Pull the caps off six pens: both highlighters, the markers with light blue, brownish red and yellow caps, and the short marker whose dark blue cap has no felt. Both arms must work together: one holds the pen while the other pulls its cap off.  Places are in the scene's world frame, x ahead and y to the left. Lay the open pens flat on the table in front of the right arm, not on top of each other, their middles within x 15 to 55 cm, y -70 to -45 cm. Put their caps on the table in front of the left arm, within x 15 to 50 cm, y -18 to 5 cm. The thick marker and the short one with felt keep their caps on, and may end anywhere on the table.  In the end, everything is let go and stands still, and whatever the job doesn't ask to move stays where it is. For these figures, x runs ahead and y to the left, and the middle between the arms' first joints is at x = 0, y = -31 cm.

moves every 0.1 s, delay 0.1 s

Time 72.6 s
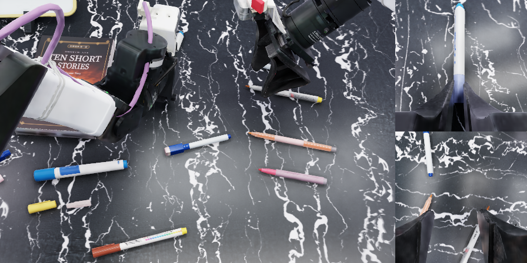C557 R520658372427566483479501598049 L484676393522542588597500476010

R481498495 L500470498497501502491
R483498495 L502464500499508501491
R486498496 L504460501501516500491
R487498496 L504463494501523499491
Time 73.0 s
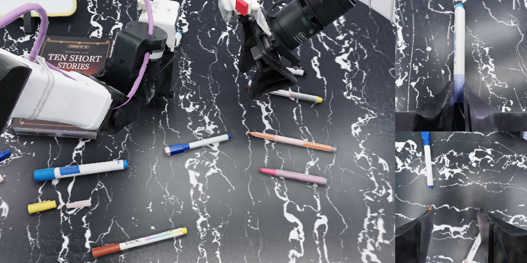C557 R515658371427566482477501597049 L484672391523546586597502474010

R485497494 L503465488501528499491
R485497494 L501473481502530500491
R485496494 L501484473501532501491
R486496495 L503493468500533502491
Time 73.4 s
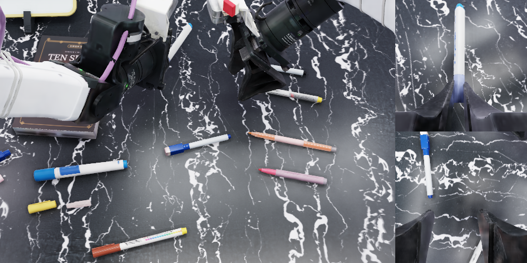C557 R511658371427566482477502597049 L484665389541544580589500455010

R486496495 L504494468500534501491
R486495495 L503491468501534500491
R486494495 L502488468502534499491
R487494495 L502487466502534499491
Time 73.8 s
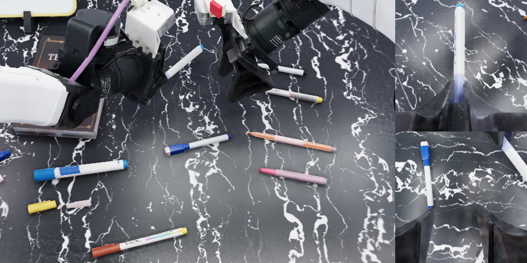C557 R506658370427566481477502597049 L484666381560546566574499433010

R487494495 L503488465502534499491
R487494495 L503490463501534499491
R487494496 L502492462501534499491
R487494496 L500493461500534499491
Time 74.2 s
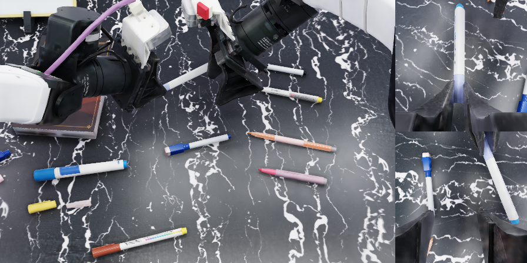C557 R502658368427565481477503597049 L484665374575545548554499416010

R488493497502502499500 L499492460500535498491
R489500498503502499500 L499490469500527498491
R491506499503502499500 L501486479501519497491
R493511499503502498500 L503482489502512496491
